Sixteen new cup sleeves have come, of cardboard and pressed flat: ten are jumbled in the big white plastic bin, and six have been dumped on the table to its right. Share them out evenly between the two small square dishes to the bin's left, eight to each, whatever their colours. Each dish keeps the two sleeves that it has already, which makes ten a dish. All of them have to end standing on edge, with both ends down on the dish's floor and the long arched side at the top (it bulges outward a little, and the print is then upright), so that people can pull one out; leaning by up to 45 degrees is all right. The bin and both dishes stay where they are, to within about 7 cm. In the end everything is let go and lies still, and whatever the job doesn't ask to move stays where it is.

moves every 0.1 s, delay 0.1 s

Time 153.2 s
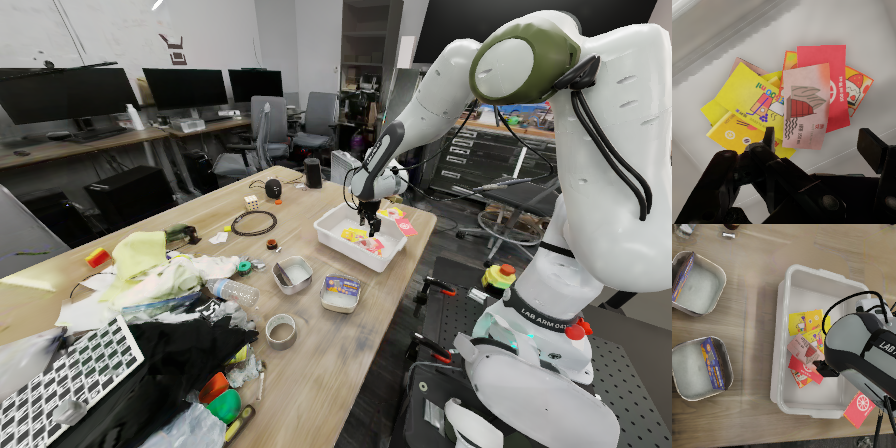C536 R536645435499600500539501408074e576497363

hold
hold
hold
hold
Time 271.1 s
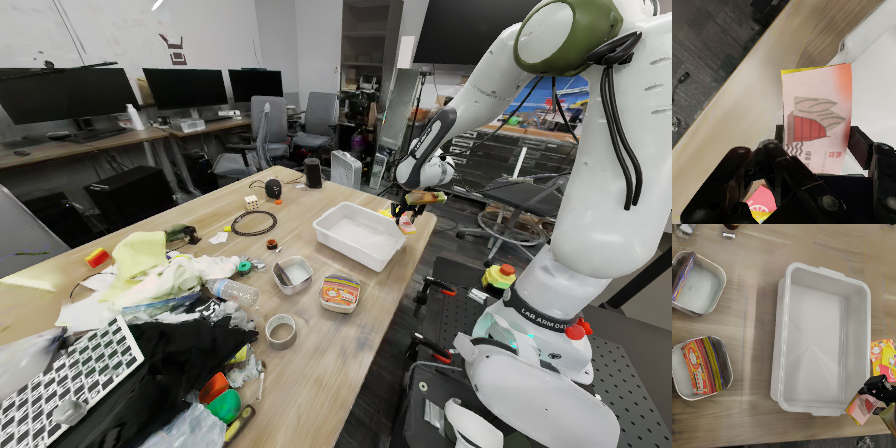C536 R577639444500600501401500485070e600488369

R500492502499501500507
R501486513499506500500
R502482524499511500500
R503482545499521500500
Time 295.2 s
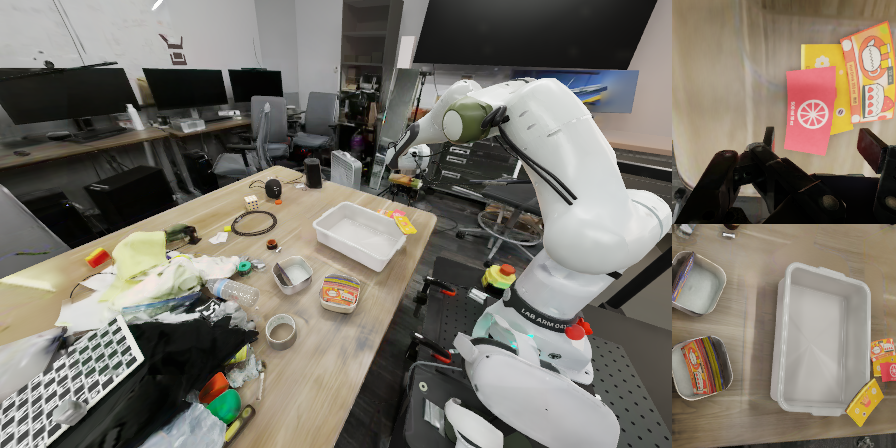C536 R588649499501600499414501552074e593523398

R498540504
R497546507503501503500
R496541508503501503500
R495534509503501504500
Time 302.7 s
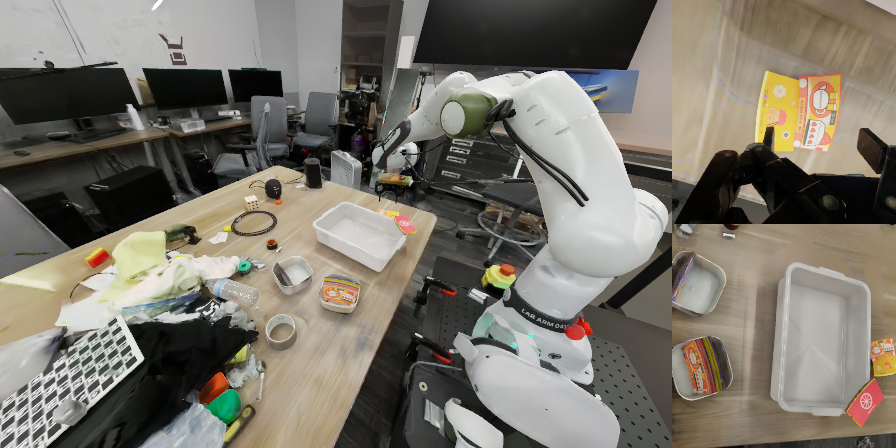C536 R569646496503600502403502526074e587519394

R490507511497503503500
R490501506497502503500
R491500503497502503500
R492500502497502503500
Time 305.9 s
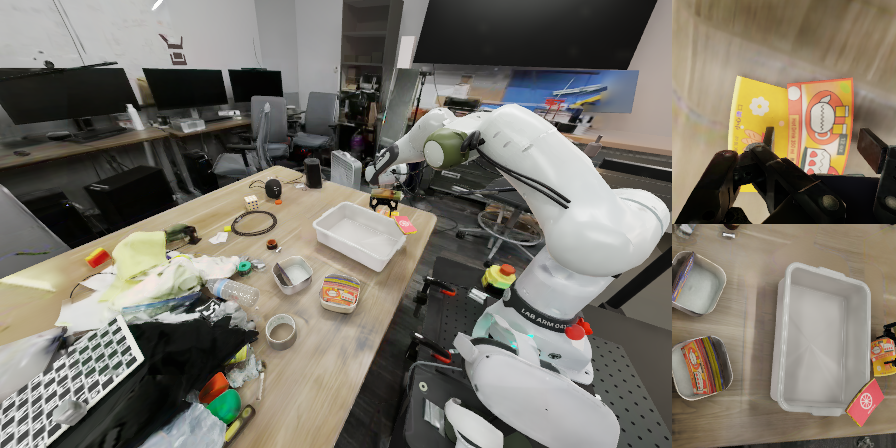C536 R566666498504600496404505527074e585539400

R499503506503502500500
R499503504
R499502503
R499501502
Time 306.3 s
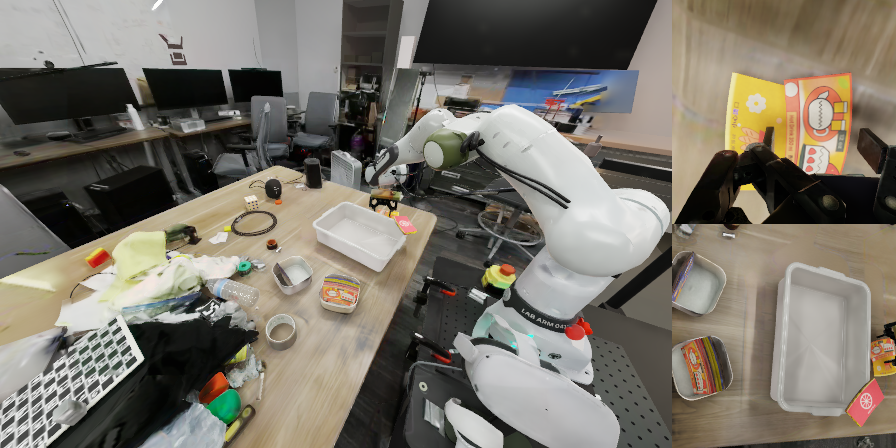C536 R566666499504600498404504529074e585539400

hold
hold
hold
hold
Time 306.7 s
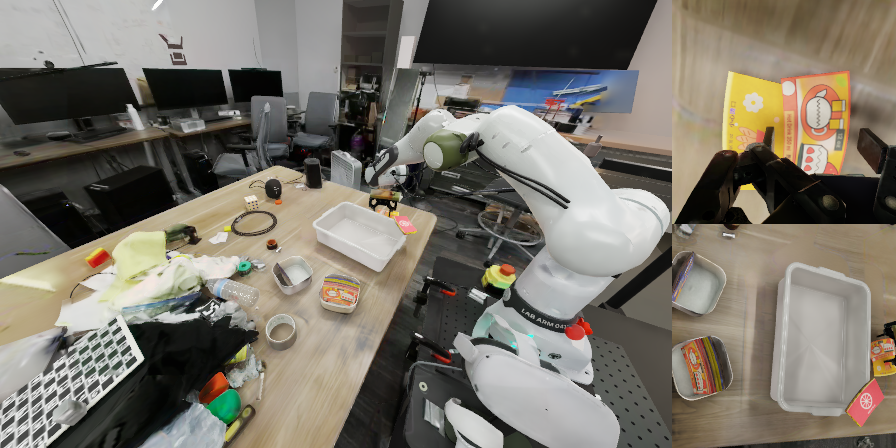C536 R565666499504600499404504529073e585539401

hold
R501500499499500500492
R501501499499500500492
R501501499499500500485
R501501498499500500491
R501501498499500500483
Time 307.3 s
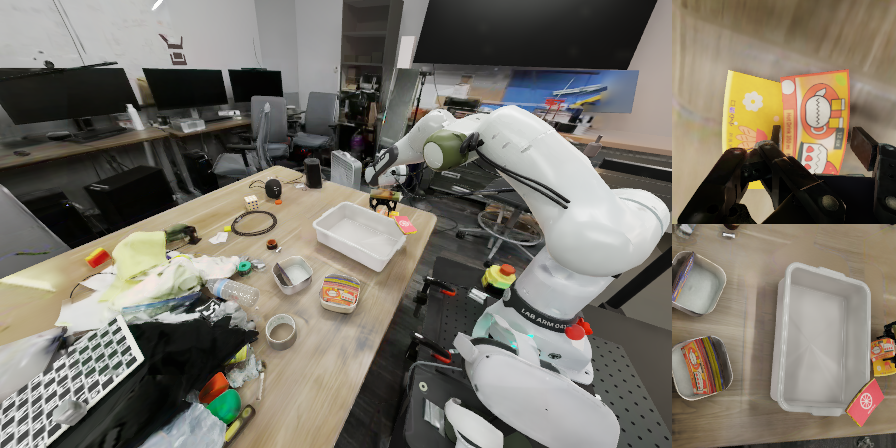C536 R566666500504600499404504529058e585539401

R501503496499500499488
R501499496499499499489
R501495496499499499489
R501480494499498500490
R501464491499496500490
R503439485499492500490
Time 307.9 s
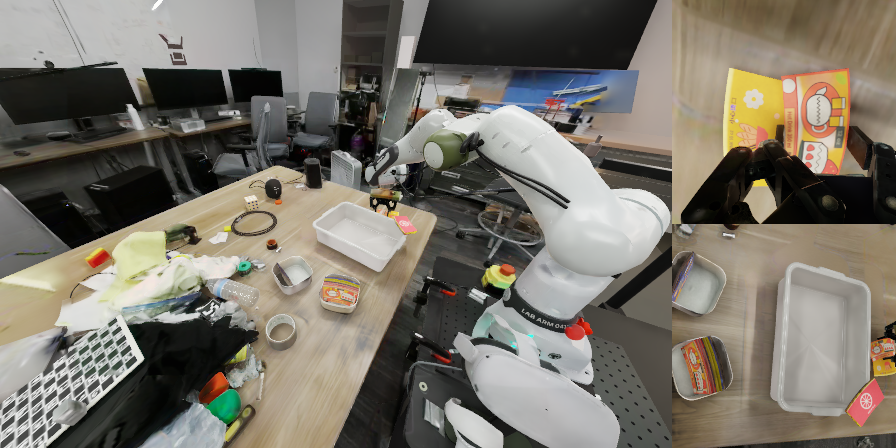C536 R565663500503600500404503528057e586535399

R505417477499489500490
R509406464499486500490
R512404451499484500490
R517423430498483501490
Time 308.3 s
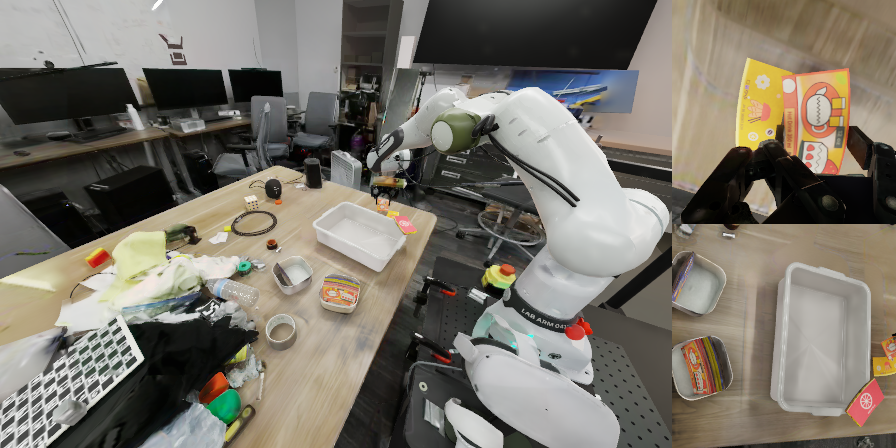C536 R565640497503600501401502516057e588519393

R521441413498482501490
R525465396498482501490
R527480387499482501490
R527490384500483502490
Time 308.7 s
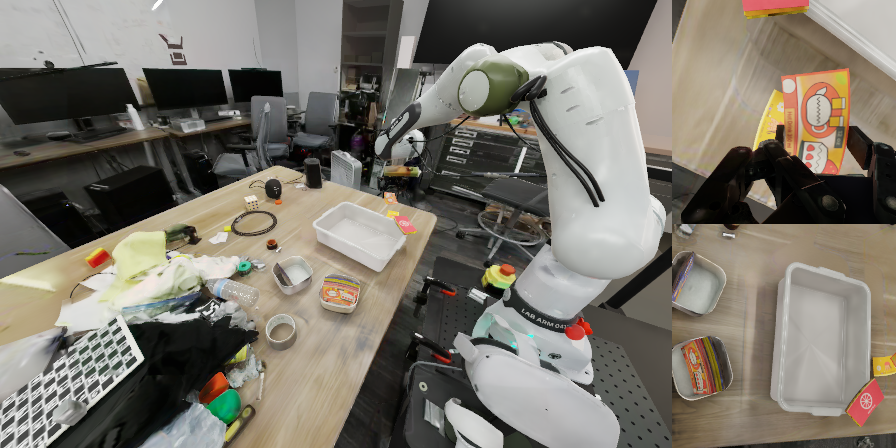C536 R569631478502600499400502502057e592501381

R527493386501483502490
R523498403501485502490
R520502419501487503490
R514507445501491503490
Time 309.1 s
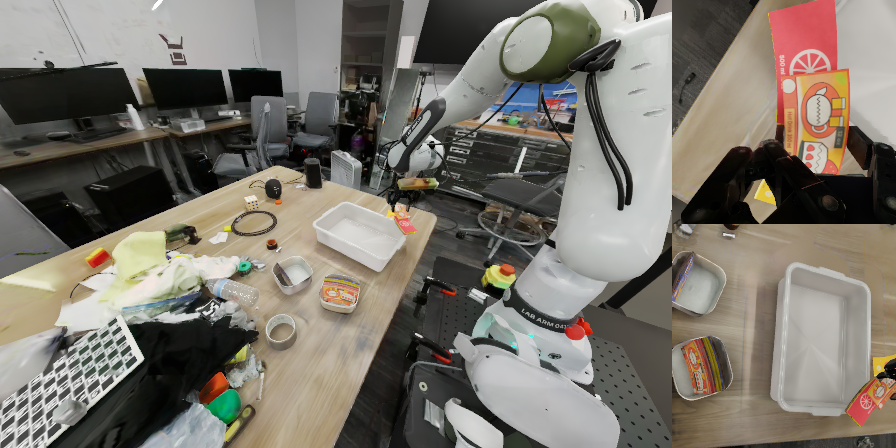C536 R575632451502600498401502489057e597489370

R510510465502494502490
R505508480502496502490
R502505488502497502490
R501502492501498502490
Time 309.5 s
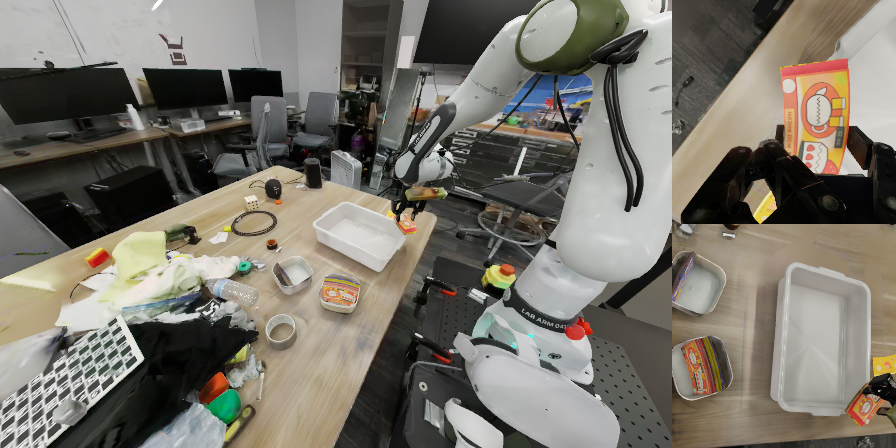C536 R577636444501600499401501485057e599487367

R501500494
R501499495
R501499495
R501499495
R501499496
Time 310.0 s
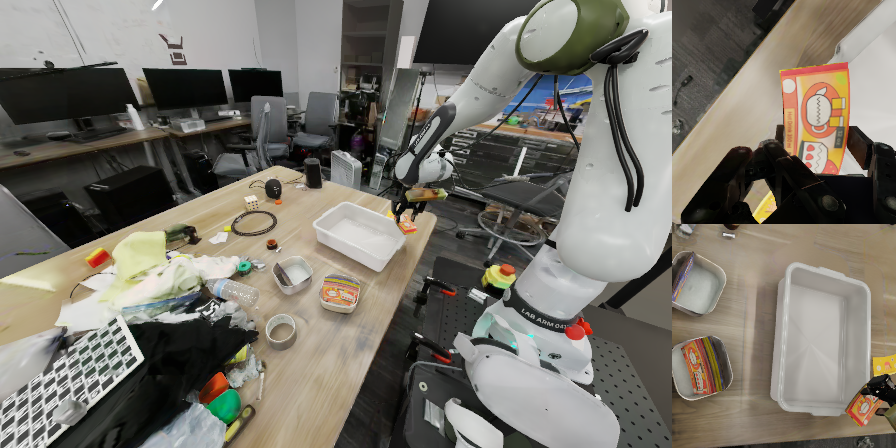C536 R577636443501600499401501485057e599487367

R501498496
R501497497
R500497498
R500497499
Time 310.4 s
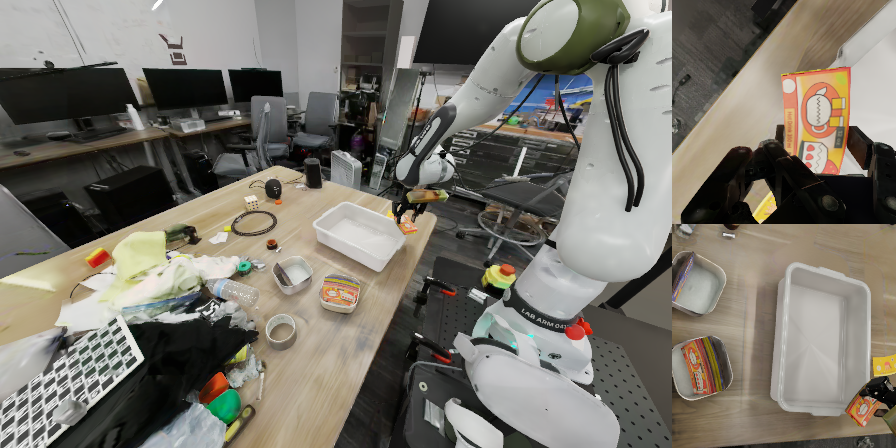C536 R577637442500600499401500484057e599487367

R500497499
hold
hold
hold
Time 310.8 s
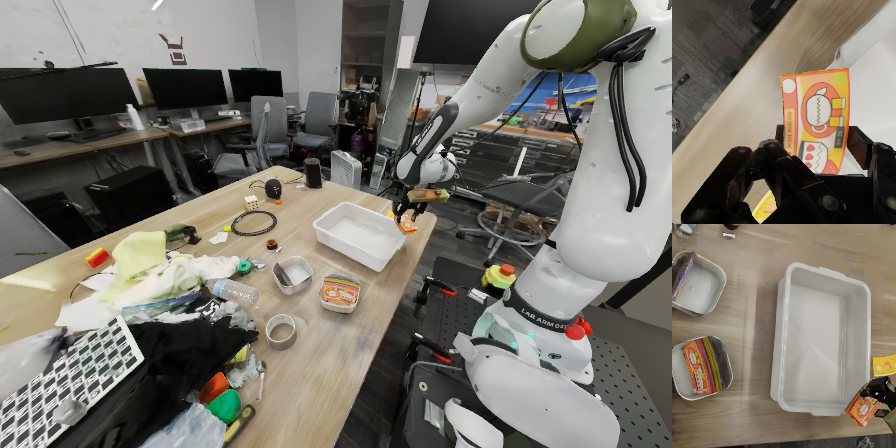C536 R577636442499600500401499484057e600486366

hold
hold
R500501501500500499517
R500501501500500499517
R500497501500499499516
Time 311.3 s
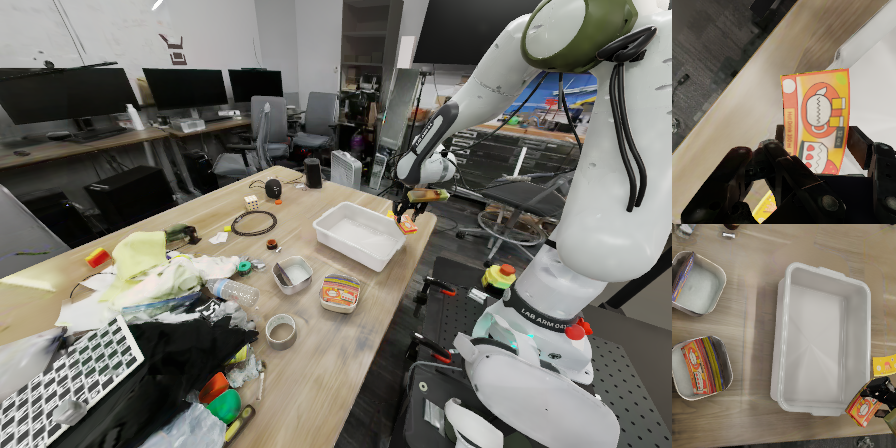C536 R577636442499600500401499484070e600486366

R500493502500498499508
R501488509500490499500
R501483516500482499500
R503483529500467499500
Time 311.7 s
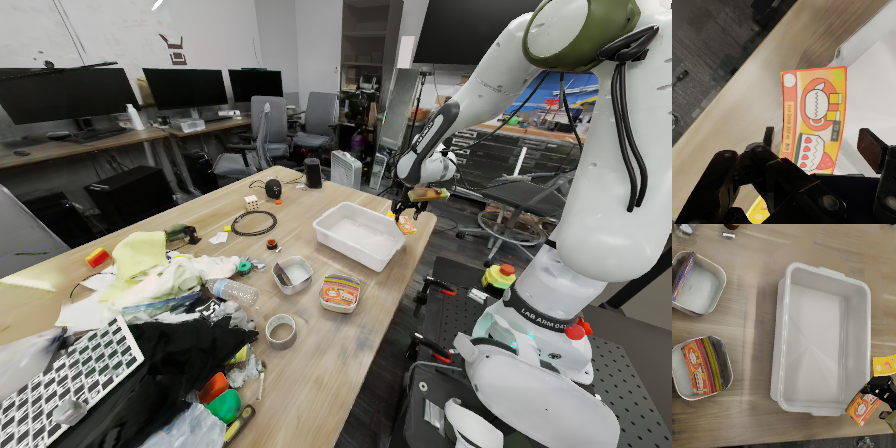C536 R577633444499600501404499473074e601486366

R505486540499456499500
R506492551499445498500
R505499558499438498500
R504507562499434497500
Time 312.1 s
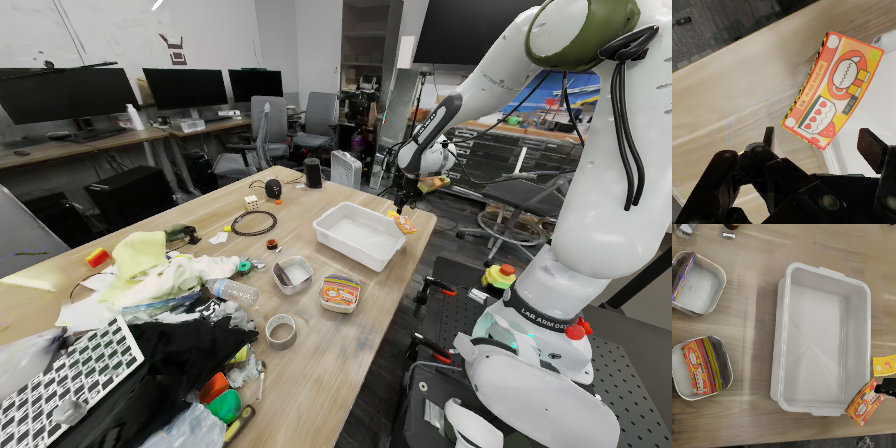C536 R578628455498600501426499432074e603487369

R503512564499432497500
R502515565499432497500
R501515565499431497500
R500520563498431497500
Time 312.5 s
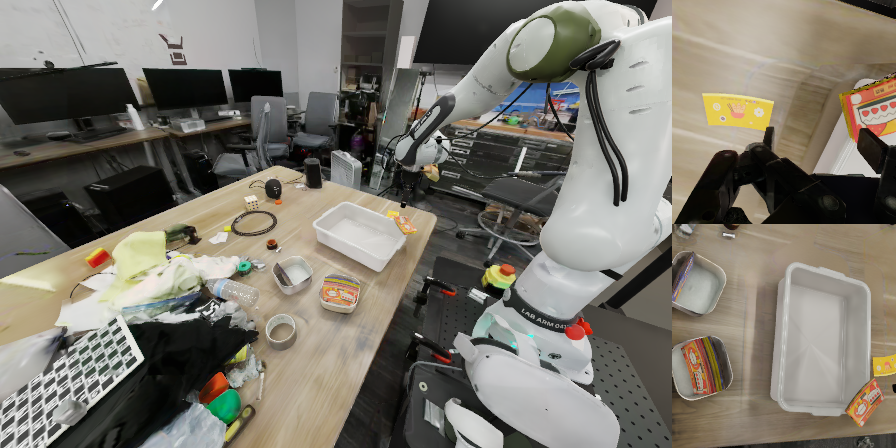C536 R579629472499600502488501401074e604493379

R500525560498431498500
R499535555498432498500
R499543551499432499500
R499546544499438499500
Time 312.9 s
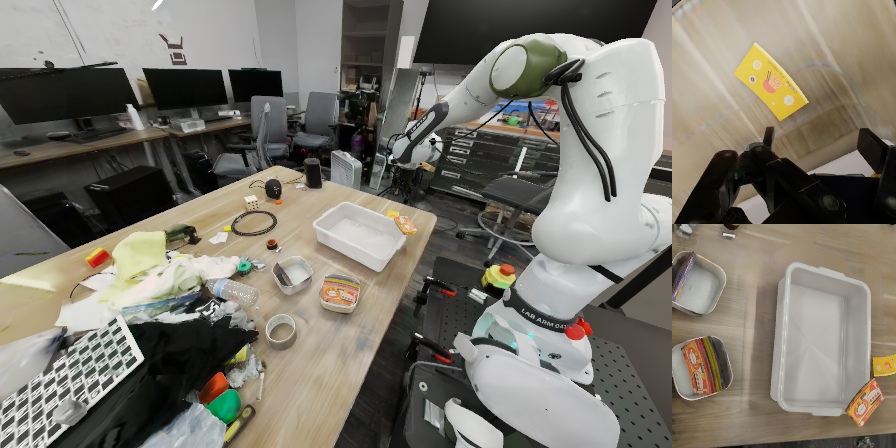C536 R580635486500600501556501417074e607503390

R498546539499444499500
R498537531499458499500
R497528525499470500500
R497517518499482500500
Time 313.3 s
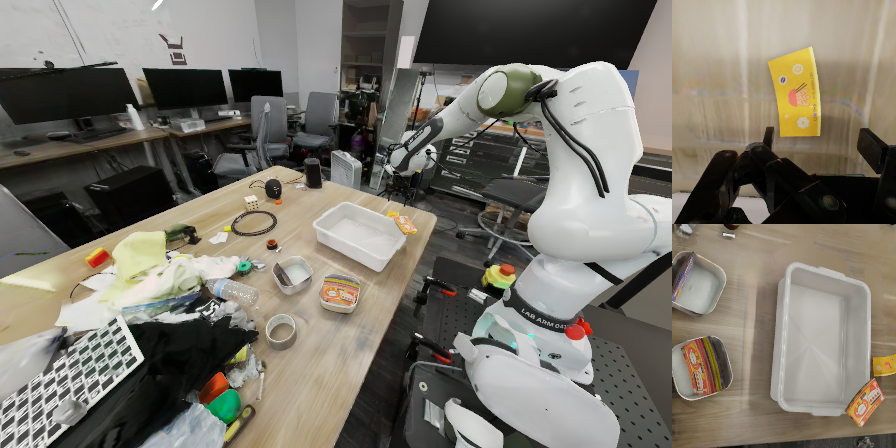C536 R580646493500600501588501453074e610513398

R498510513499490500500e498517509
R498506509499495499500e497512506
R499504506
R499504505
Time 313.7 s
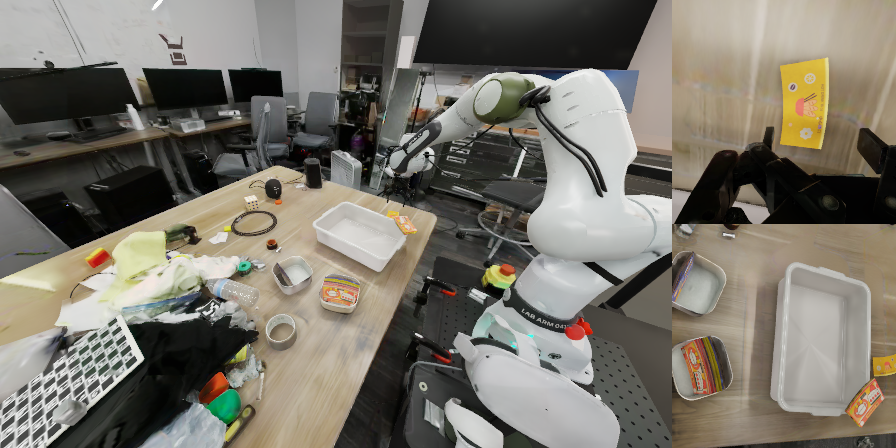C536 R580647496499600501592501461074e610517400

R499505504
R499505504
R499505503
R500503502
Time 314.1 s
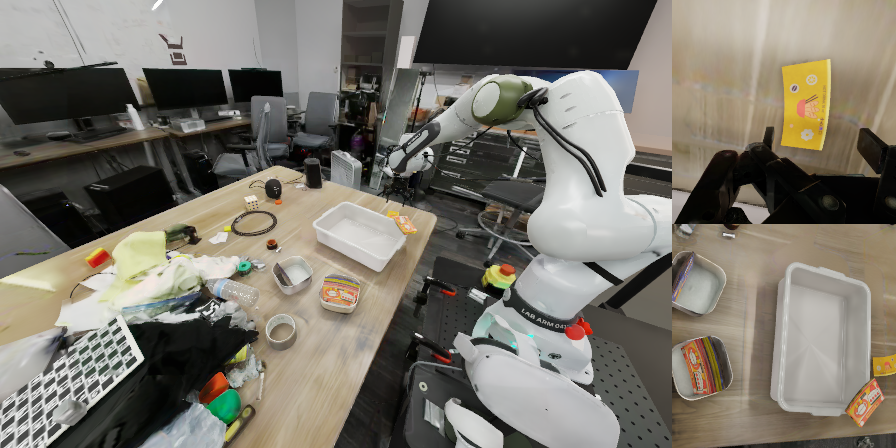C536 R580648496500600500592500461074e610518401

hold
hold
R501498500
hold
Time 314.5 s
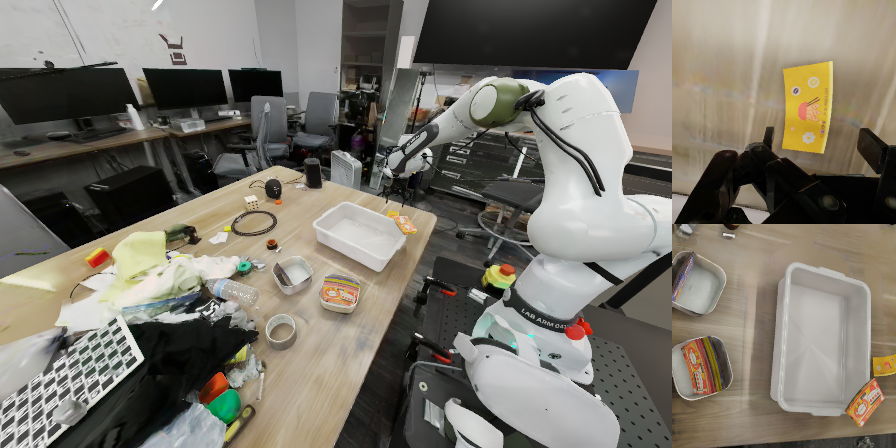C536 R580649497500600500592500461074e610519401

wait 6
R501504498
R501508498
R501520498
R501531498
R500542500
R499547504
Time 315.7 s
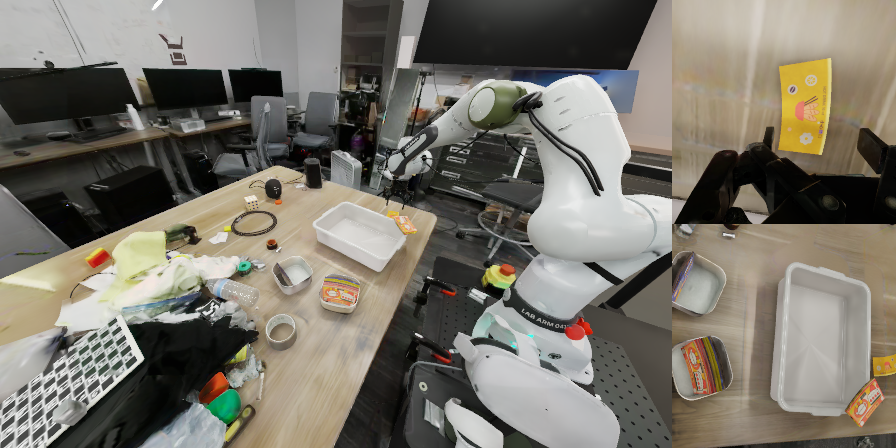C536 R581656495501600498592498461074e609523403

R498543507
R498536509
R497524510
R497515510
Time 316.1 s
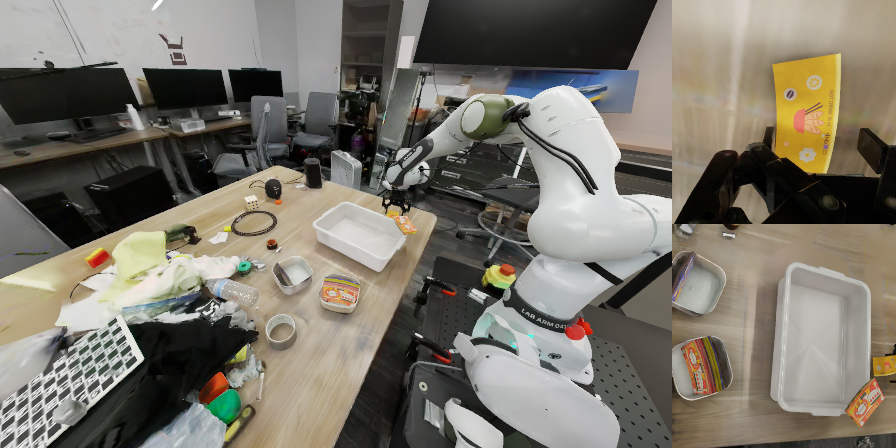C536 R581665494501600497592498462074e609528405

R497508510
R497505509
R498504508
R498504508
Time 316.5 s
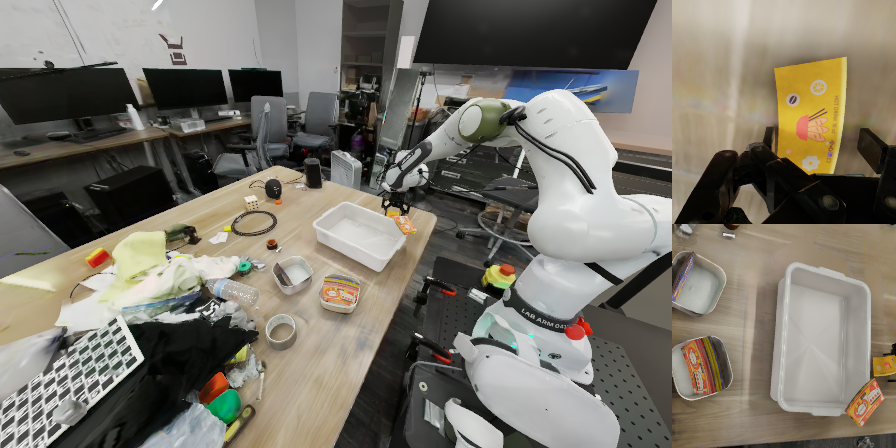C536 R580666495501600498592498462074e609530406

R498505507
R498504506
R499504504
R499502502
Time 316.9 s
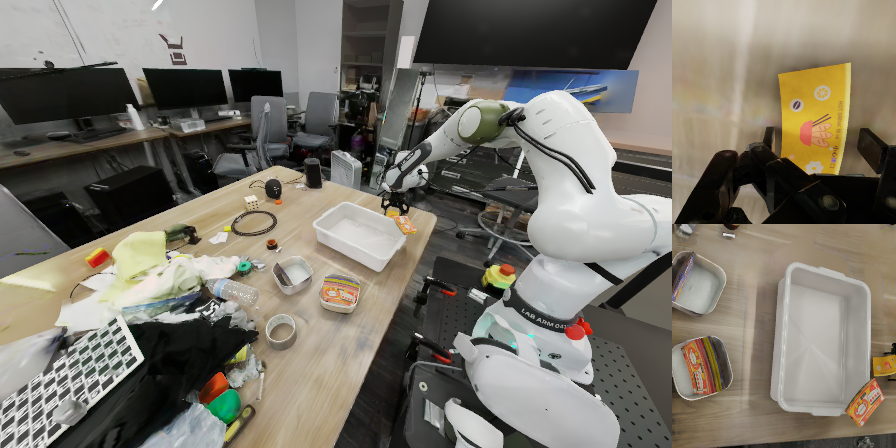C536 R580667496500600500592500462074e608531406

hold
hold
hold
hold
hold
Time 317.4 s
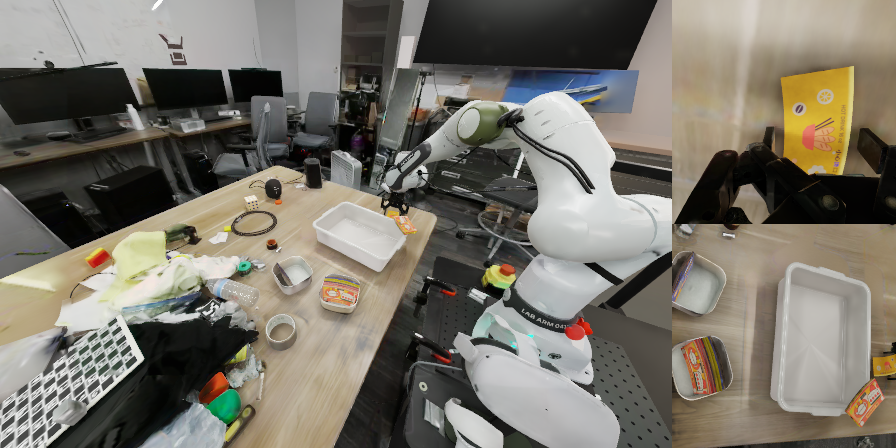C536 R580667497500600500592500461074e608531406

hold
R501499499499500500492
R501499499499500500492
R501499498499500500485
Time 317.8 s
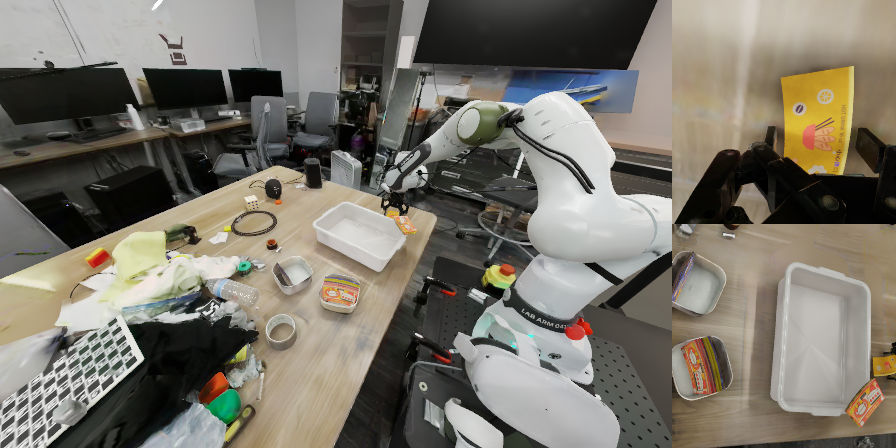C536 R580667497500600500592500461065e608531406

R501498496499500500491
R501498495499500500483
R501500494499500501488
R501496494499500501488
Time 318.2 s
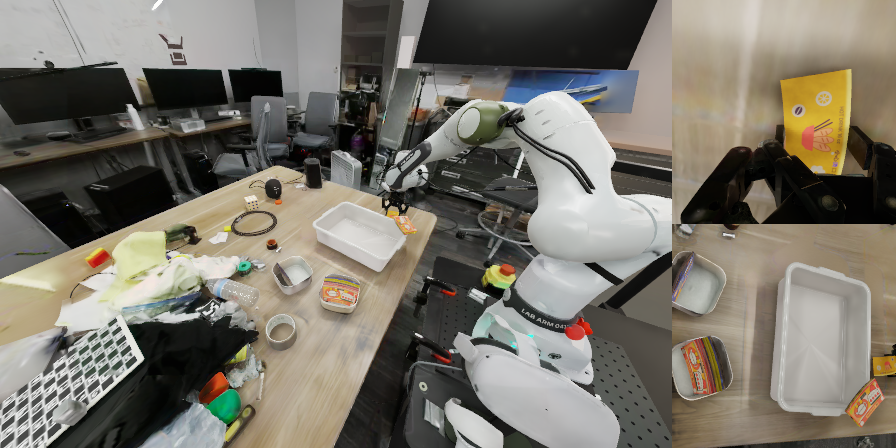C536 R580666497500600501592500461058e608530406

R500492494499501501488
R500479491499510501490
R500466489499518501490
R500447481499535501490
R500433472498548501490
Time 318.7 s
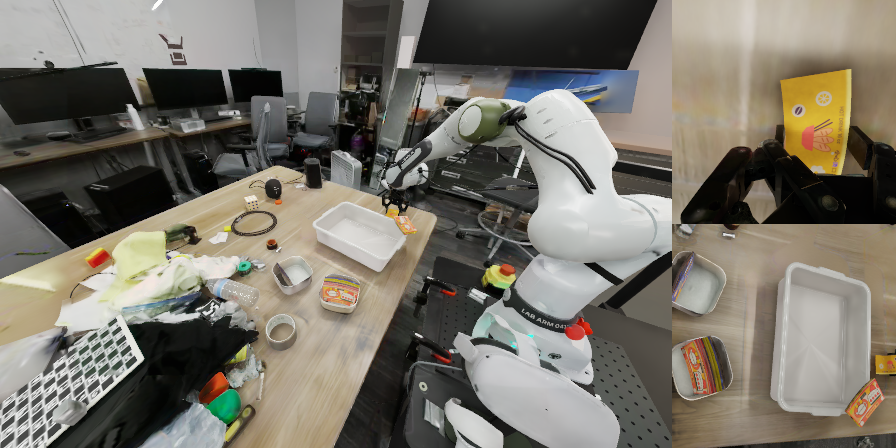C536 R580661498500600502585501447058e607526404

R500423463497560501490
R500418456497567501490
R500425447497571501490
R501434439497573502490
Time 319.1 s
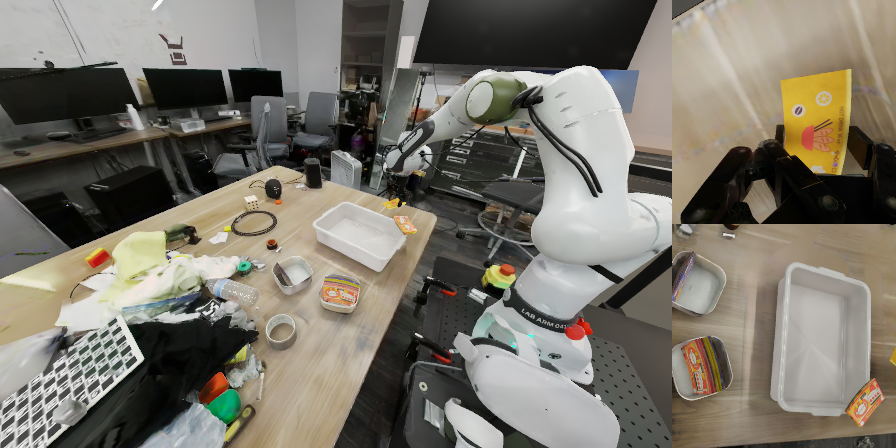C536 R578637492501600503526503404058e603509393

R501453426497574503490
R501468417497575503490
R501483408497575503490
R500491407498574503490
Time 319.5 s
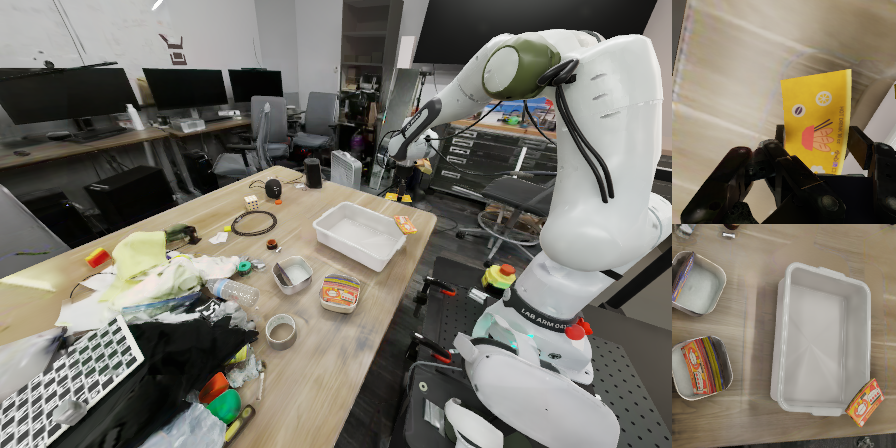C536 R578628477502600501460502408058e600497381

R501495427499553503490
R501497428500552503490
R501498427500556503490
R501504432500552503490
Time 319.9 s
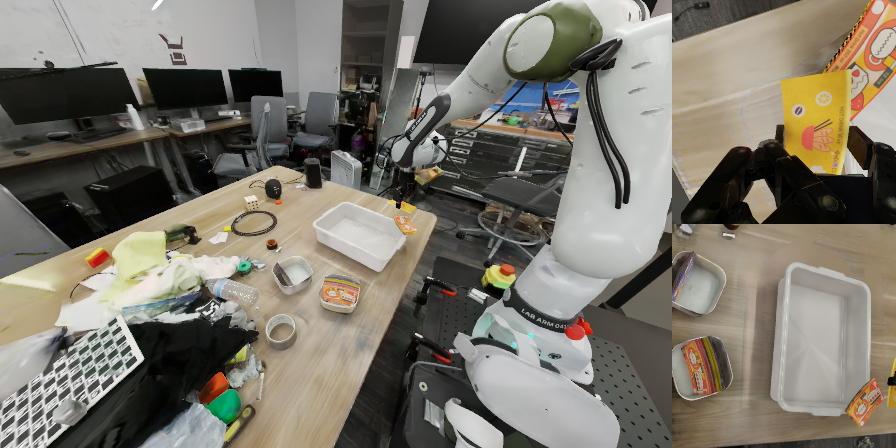C536 R577628459503600501416503446058e599489370

R499509437500545503490
R500513454500530503490
R501517469499518503490
R503514481499510503490
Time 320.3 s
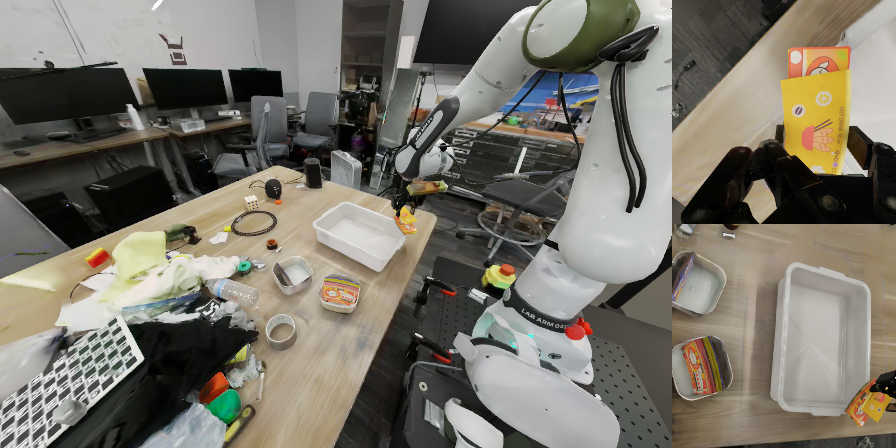C536 R576632445502600501402502480058e599486365

R503511488499505502490
R502507491499503502490
R501506492
R501505492
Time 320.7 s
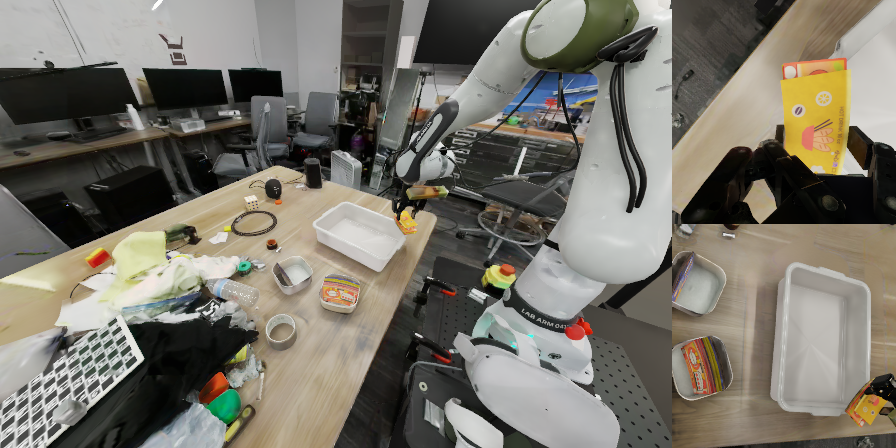C536 R577634444501600501401501483058e599486365

R501504492
R501504492
R501504492
R501503493
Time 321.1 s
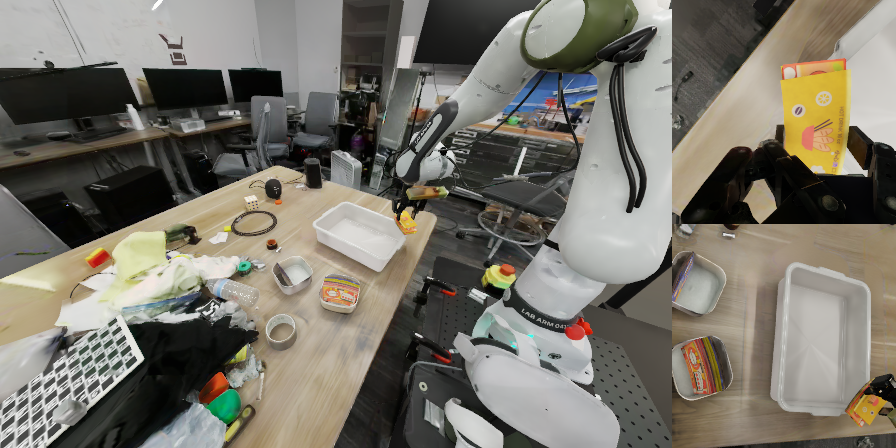C536 R577634443501600500401501485058e599486365

R500502495
R500500497
hold
hold
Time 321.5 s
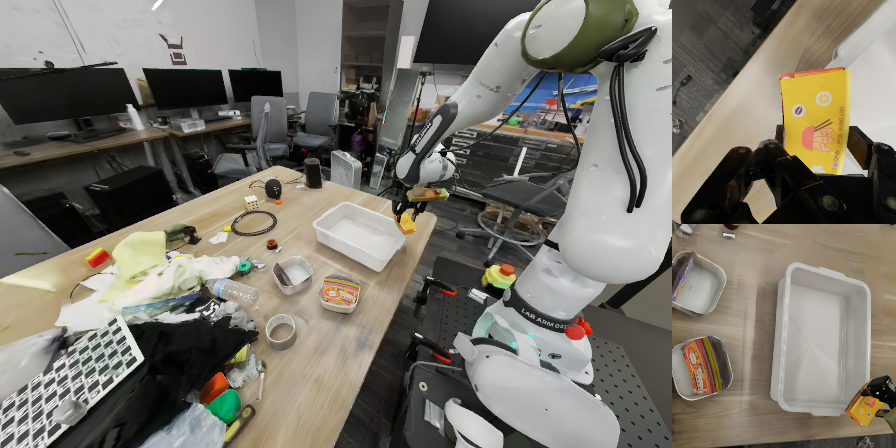C536 R577635442500600500401500485058e599486365

hold
hold
hold
hold
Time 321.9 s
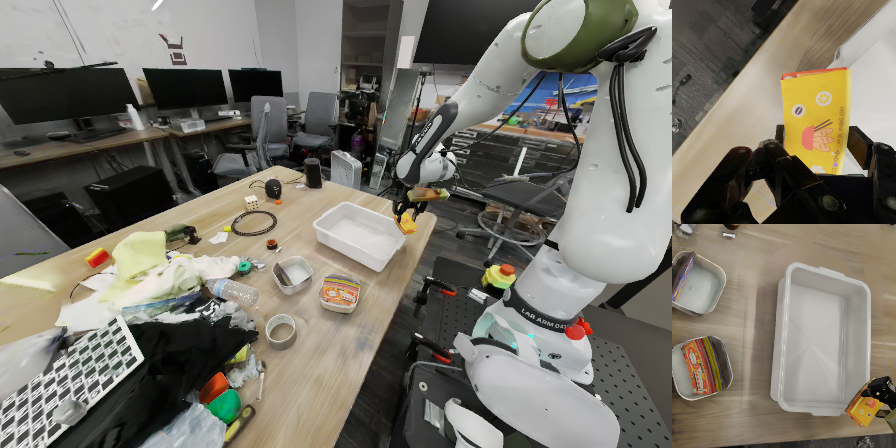C536 R577635442500600500401500484058e599486365

hold
hold
hold
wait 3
R501500499500500499517
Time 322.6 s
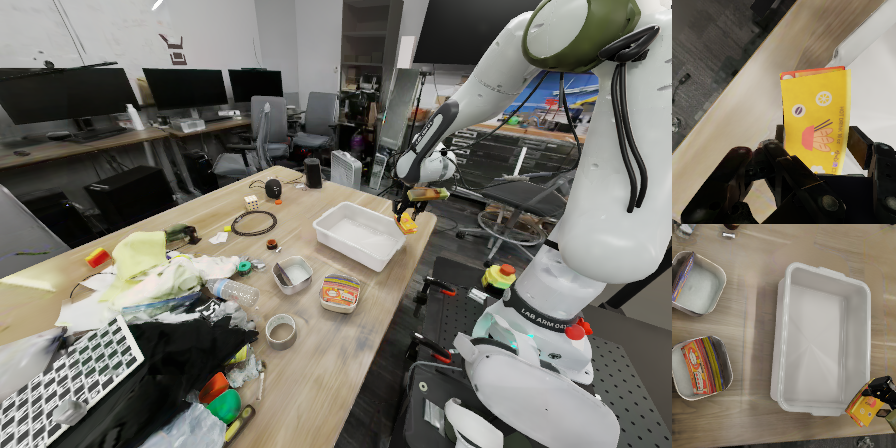C536 R577635442500600500401500484058e599486365

R500500500500500499517
R500496500500500499516
R500492500500500499508
R498487500501500494500
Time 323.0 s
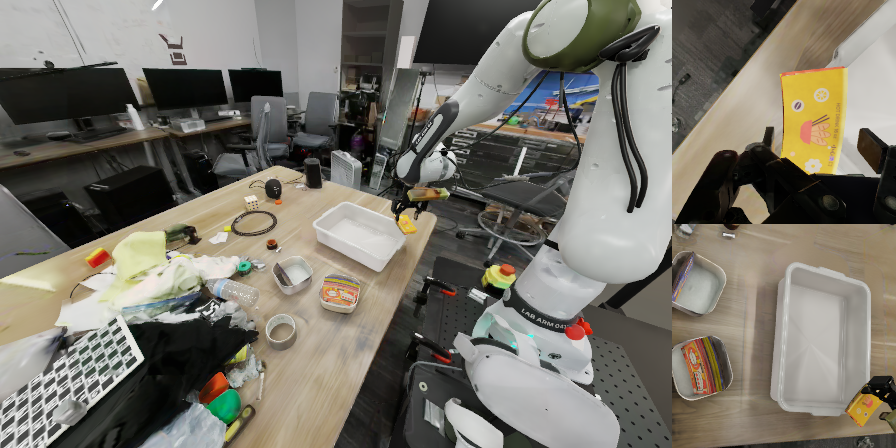C536 R577634442499600500401499484074e599485364

R498483498501500489500
R495483497502501480500
R491484498504501473500
R488489501506501466494
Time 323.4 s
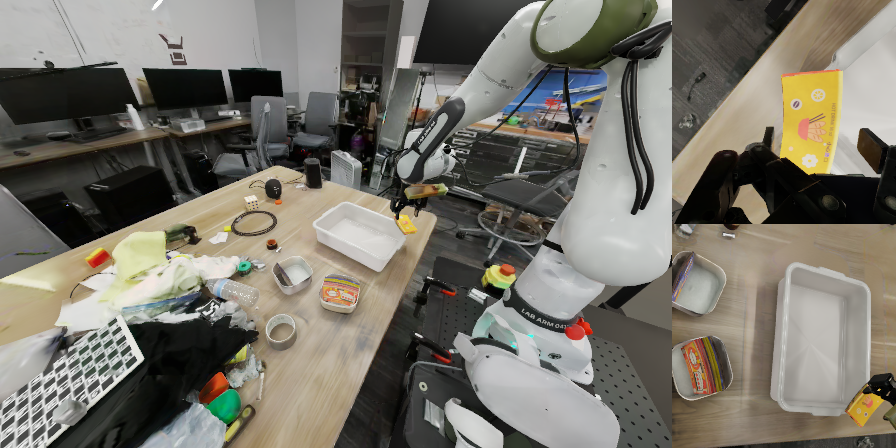C536 R575629440517598502403517483073e596485361

R487493505507502462494
R488497510509502459493
R490501515510501457500
R490502519511500456495
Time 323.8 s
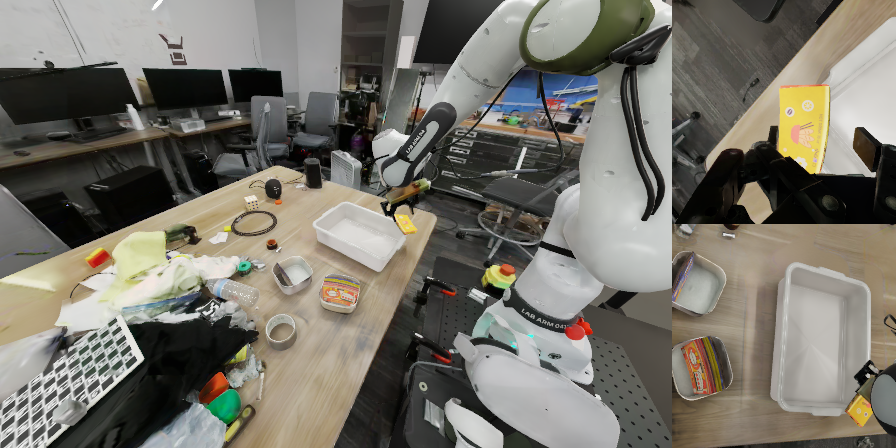C536 R571627436547588504413547484065e586489358

R489502520511500455500
R487501521512500455500
R485500521512499455500
R485504521512498460500
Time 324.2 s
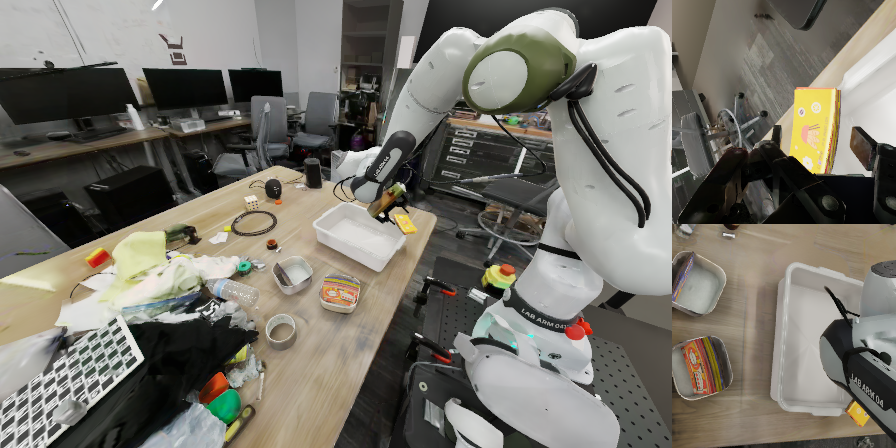C536 R569626436581558509443581487063e566505358

R485508520511498464500
R490514519510498473496
R494518518509498480500
R497519517507498487500
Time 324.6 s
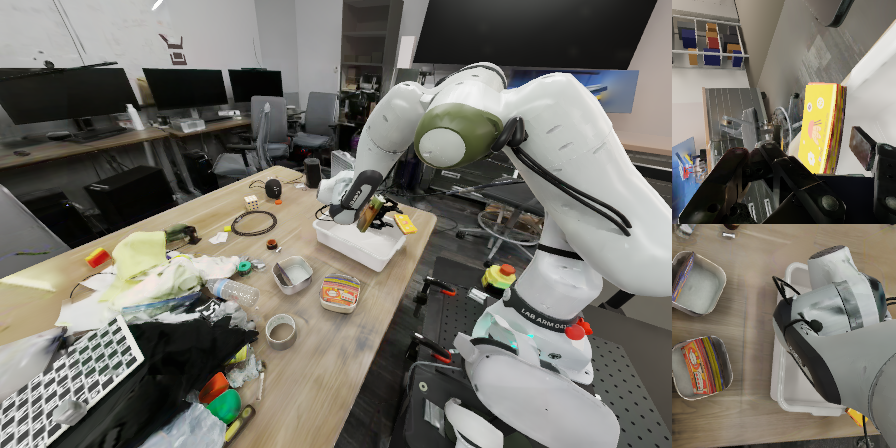C536 R568630437592539511462592490058e554520358

R499518515506498491500
R499513513506498494500
R498508511505499495500
R497504510505499496500
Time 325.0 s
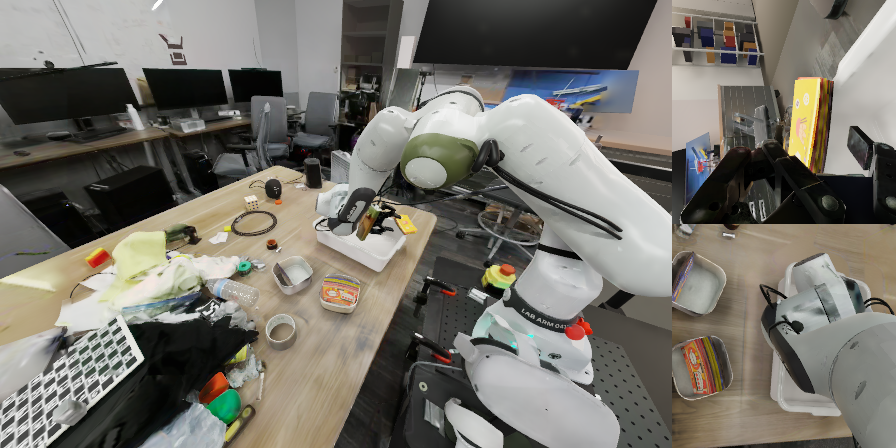C536 R569636438593533513467594491058e551528359

R496501509505499497500
R496500508505499497500
R496500508505499497500
R496500508504499497500
